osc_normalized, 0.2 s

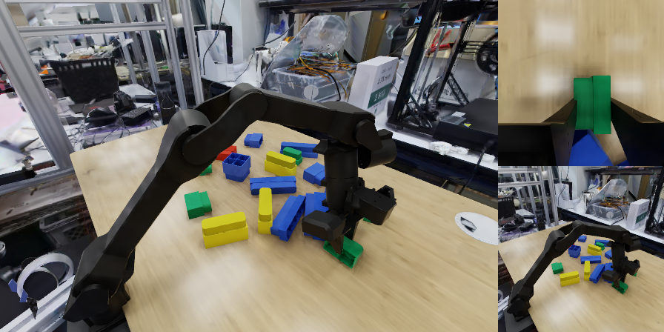R 419 -160 27, -10 -33 -94, -98 -13 15, 32. Camera 110 -314 414, 44 71 -55, 84 -55 -4

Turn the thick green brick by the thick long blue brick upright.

[-0.007, -0.023, 0.133, 0.037, -0.007, 0.152, 0.36]
